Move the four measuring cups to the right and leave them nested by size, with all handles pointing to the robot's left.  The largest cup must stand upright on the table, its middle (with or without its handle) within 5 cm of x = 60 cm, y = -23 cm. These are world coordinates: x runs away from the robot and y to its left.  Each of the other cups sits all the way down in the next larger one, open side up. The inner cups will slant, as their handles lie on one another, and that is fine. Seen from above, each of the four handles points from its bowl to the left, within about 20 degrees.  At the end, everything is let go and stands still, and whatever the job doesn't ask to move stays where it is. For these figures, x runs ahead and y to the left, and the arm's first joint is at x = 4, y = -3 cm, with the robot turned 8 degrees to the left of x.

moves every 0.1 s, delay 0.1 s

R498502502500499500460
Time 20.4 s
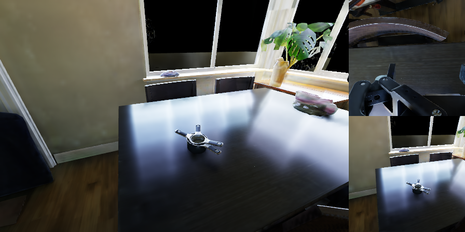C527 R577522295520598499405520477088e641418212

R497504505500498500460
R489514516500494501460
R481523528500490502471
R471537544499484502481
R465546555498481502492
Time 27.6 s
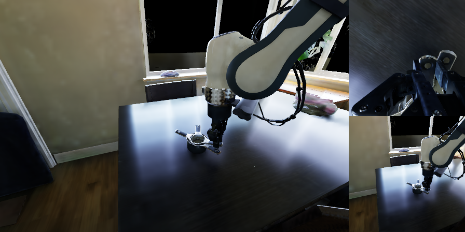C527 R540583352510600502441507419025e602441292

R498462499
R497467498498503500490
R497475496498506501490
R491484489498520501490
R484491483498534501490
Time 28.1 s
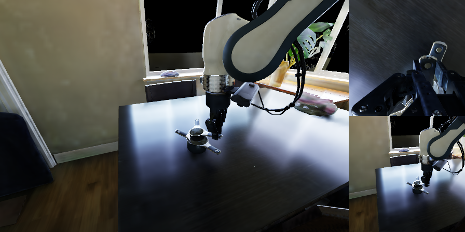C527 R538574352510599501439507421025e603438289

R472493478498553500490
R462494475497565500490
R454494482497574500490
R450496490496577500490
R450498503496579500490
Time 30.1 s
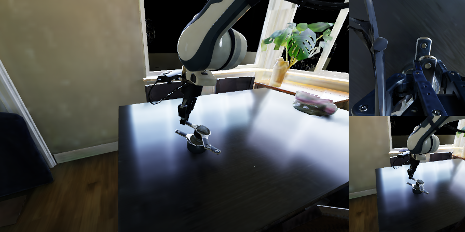C527 R510570371486599507546501589024e584449285

R495502505501504502490
R496502505501504501490
R496502504500503501490
R497502503
R497501502
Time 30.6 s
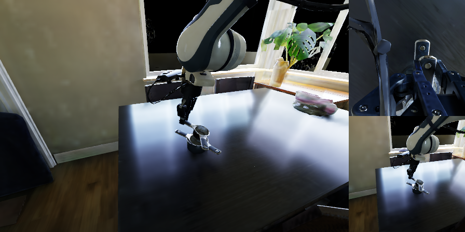C527 R509570372485599508549501587024e583450285

hold
hold
hold
hold
hold
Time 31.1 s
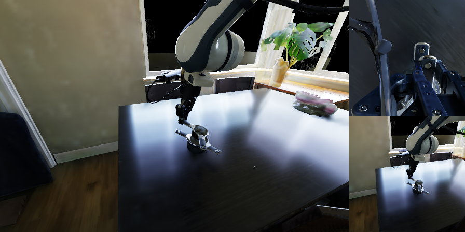C527 R508570372484598508550501587024e583451285

R500501500
R499502500501499500490
R498507501
R496513502502499500490
R495520503e488514499
R495526504e486518500
R495526504
R495524505502497500490
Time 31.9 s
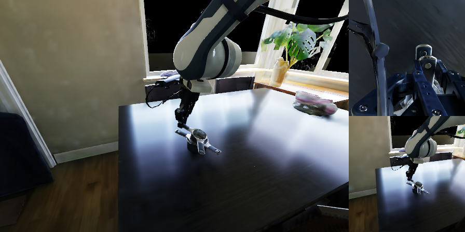C527 R507576372485598509551500586024e580454285

R496517505502497501490
R497510505501497501490
R500504503500497500523
R501501501500497500523e496502496
R502500500500497500523e496501496
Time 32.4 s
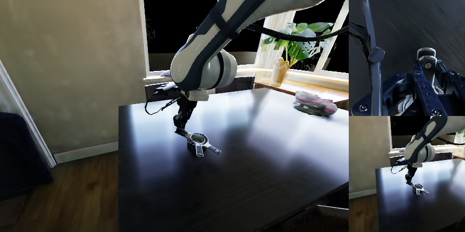C527 R506581373485598510551499586028e578458286

R502501499500497499515
R502502497499497499505
R503503497499497499500
R505501496498497499500
R507498495498497498500
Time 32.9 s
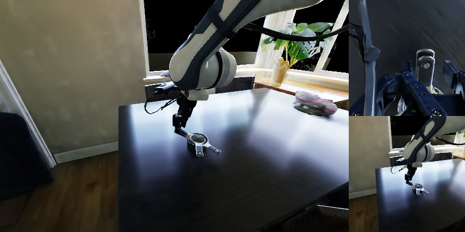C527 R506580373484598511551499586047e577458285

R510488492497497497500
R511479489496498497500
R512469487496495497500
R514462486497492498500
R518468483497479497500
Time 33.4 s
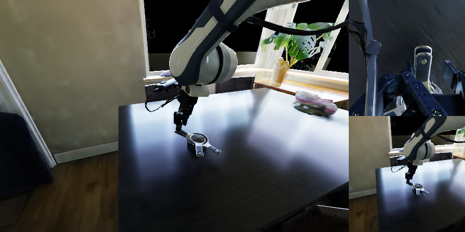C527 R507577373486599509549499587047e578456284

R523478479497468496500
R528490475498452496500
R530498474498441496500
R532502471499433496500
R533501470499429495500
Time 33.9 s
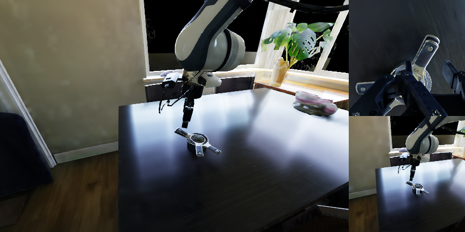C527 R511572370486599503504498600047e582450284

R533500468500427495500
R533499467500426495500
R533498466501426495500
R535498466502426495500
R535498466503426496500
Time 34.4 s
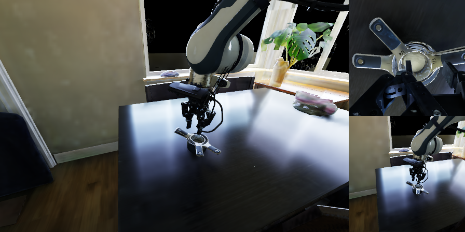C527 R520576363493600495425498566047e588447288

R536498467504425496500
R535498468505426498500
R534498470506426500500
R531497472505434501500
R528496474505441501500
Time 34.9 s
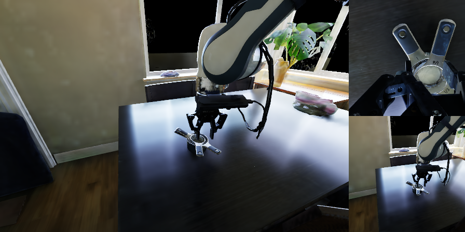C527 R529579354500600497402500482047e594442288

R522494480504457501500
R517492484503469501500
R512491488502481501500
R508491491502488501500
R507491493502492500500
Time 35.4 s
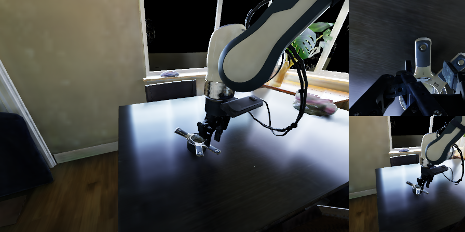C527 R534579350500600498418499443047e598439287

R506492494502494500500
R506492495502495500500
R506492495502495500500
R505493495502496500500
R504494496501497500500
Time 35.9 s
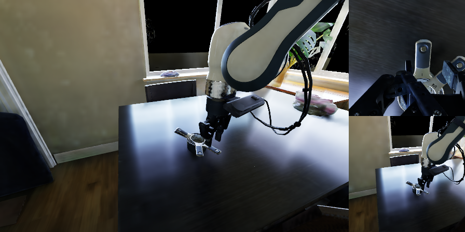C527 R534578349500600499420500440047e599438287

R503497498
hold
hold
R499502501
R498502501
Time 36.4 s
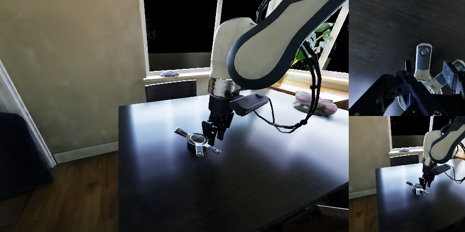C527 R536577348500600500422500438047e601436286

R498502501
R498502501
R498502501
R498502501
R498502501
R498502501
R496504503501501501500
R495506505
R494515507502501502500
R494523508
R495529508
R497533507
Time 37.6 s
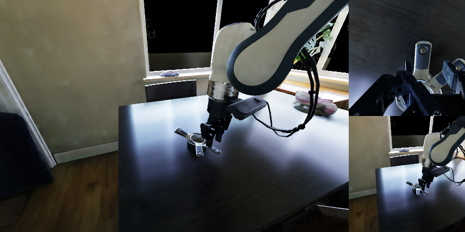C527 R534580349498600501422499438047e600438287

R498527507
R499520507
R501511504500502498500
R503505501500502497500
R503501501500502497500
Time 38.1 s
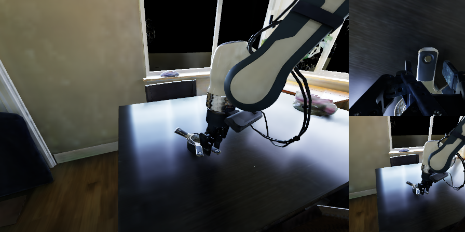C527 R534588349497600501422498437047e598443291

R503500501500502497500
R503500501500502497500
R503500501500502497500
R503500501500502497500
R503500501500502497500
R503500501
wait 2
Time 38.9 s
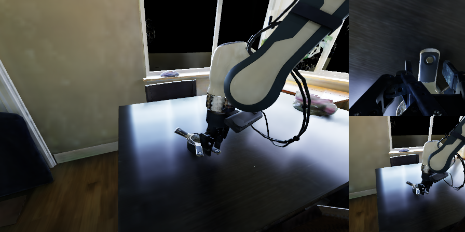C527 R535589349499600501421499438047e597443291

hold
hold
hold
hold
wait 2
R500501500500499500460
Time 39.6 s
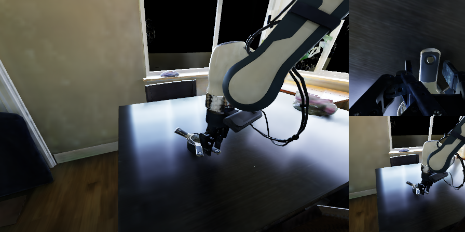C527 R535588349500600501421500439047e597443290

R500501500500499501460
R499500500500500501460
R499500500500500501466
R499500500500500501474
R499500500500500501474
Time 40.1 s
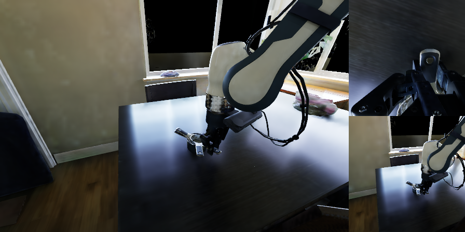C527 R535589349500600501421500439026e597443290

R499500500500500501474
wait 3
R501498499499500500490
R502496497
R503489496498500499490
R505482494
R511475495498504499490
R517468495498508499490
R531468497498518499490
R542472497498527500490
R551478500499534500490
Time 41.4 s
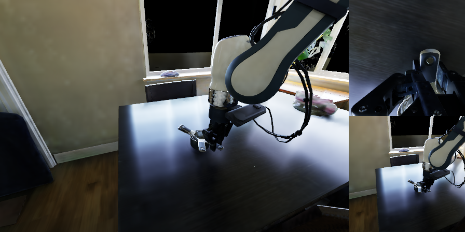C527 R539585350500600500416500446026e599440289

R556483503501538500490
R556486506502540501490
R554487508503540501490
R553488510502541502490
R553487512502541502490
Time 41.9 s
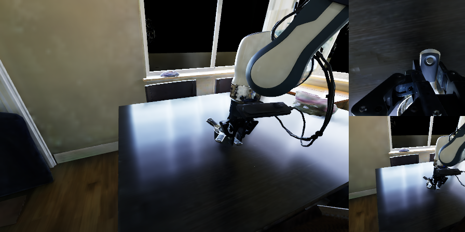C527 R559583355502600500401502489026e605435287

R553487516502541502490
R554487518502541502490
R554487521501541502490
R554488523501542502490
R555488526501542501490
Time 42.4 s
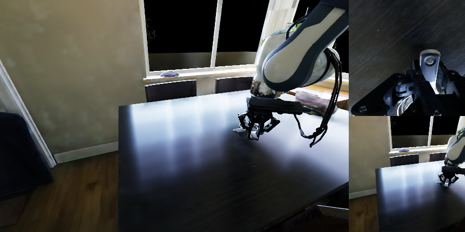C527 R582583364502600500410502543026e610434288

R555489529501542501490
R556489533501541501490
R556491536500541502490
R556495537499540502490
R555499537499538501490
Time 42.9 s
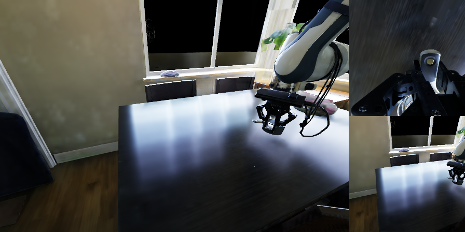C527 R603581374502600502438500578026e614434291

R543508531499531501490
R531515525498525501490
R515521515498516501490
R504523509498510501490
R498517506498506502490
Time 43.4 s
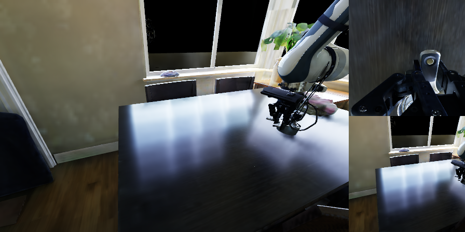C527 R619585383502600501465500594026e617439297

R496510505499504502490
R496505504500503502490
R497503502500503502490
R497502502500503502490
R497502501500503502490
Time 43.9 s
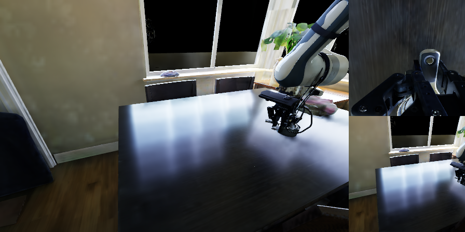C527 R619588384503600500467500594026e616442300

R497502501500503502490
R497501501500503502490
R497502501
R498502500
R498501500
hold
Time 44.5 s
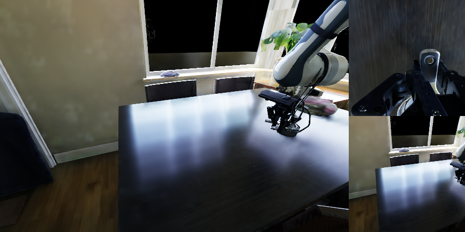C527 R618588384501600501469500595026e616443300

hold
hold
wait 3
R499501499499499500526
R499501499499499500526
R500501499499499500526
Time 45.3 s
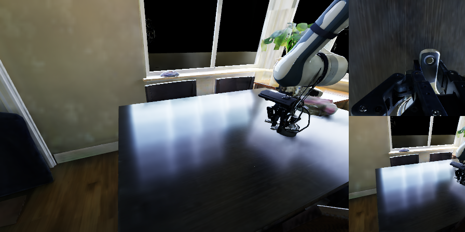C527 R618589384501600500470500595030e617443300

R502499500500500500518
R503495499499500499509
R504492497
R503482495498500499500
R504472492497500499500
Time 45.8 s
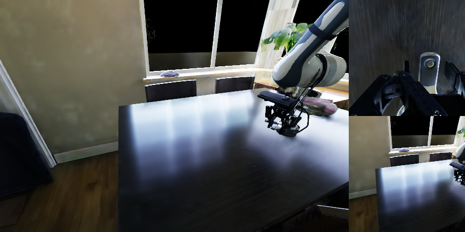C527 R617589384500600500469500595052e617442300

R507462494497499499500
R510455497498497498500
R526461506500491495500
R541470513502485493500
R560482525504478491500
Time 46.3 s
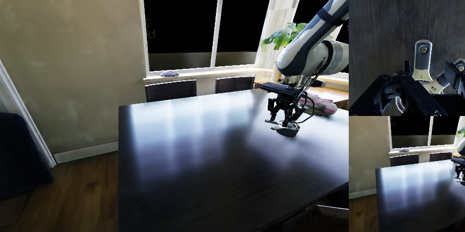C527 R621579387502600500466501594052e619439298

R574490535505473490500
R575495538506473490500
R570499540506474491500
R550502530505480492500
R531502522504485494500
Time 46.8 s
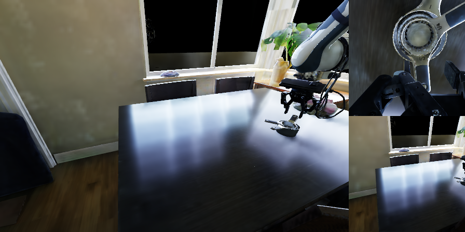C527 R644576397508599506444500583052e625440300

R513502514503489495500
R504500509502492497500
R502499506502494497500
R503498505502495497500
R504498504502495497500
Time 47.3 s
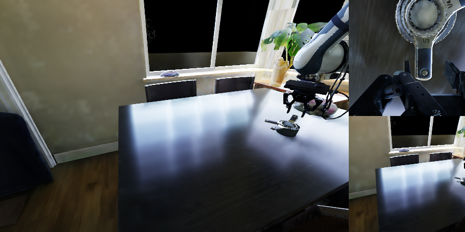C527 R649577401510599508438500578052e627443302

R504498504501495497500
R503499502501497498500
R503499501
R502500500
hold
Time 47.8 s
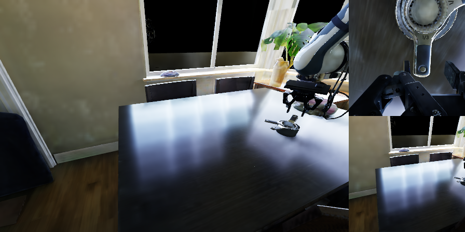C527 R649576402512599510435500576052e627443302

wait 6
R501501501
R502503504502501500500
R504511507
R506520509503503500500
R506527508502503500500
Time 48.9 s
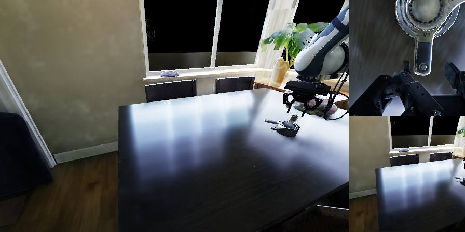C527 R650577403512599512435499576052e627444303

R504532509
R501526509
R498519510
R495510506499503502500
R493505502498503503500
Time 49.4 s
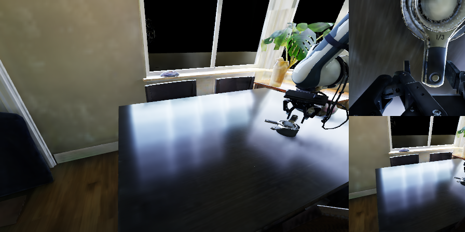C527 R654586403515598512435500576052e627449307

R493502501498503503500
R493501501498503503500
R493501501498503503500
R493501501498503503500
R493501501498503503500
R493501501498503503500
R494501502498503503500
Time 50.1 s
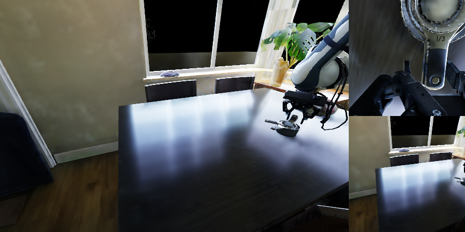C527 R653587403514598511435501576052e627449307

R496500502499502502500
R498500502
hold
hold
hold
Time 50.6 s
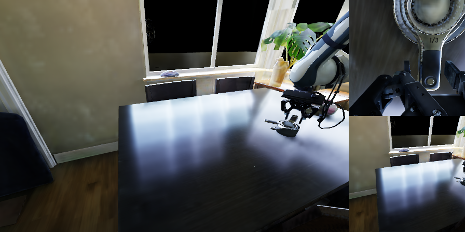C527 R652587403512599510437500577052e628450307

hold
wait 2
R500500499500500500460
R500500499500500500460
R500500499500500500460
R500500499500500500462
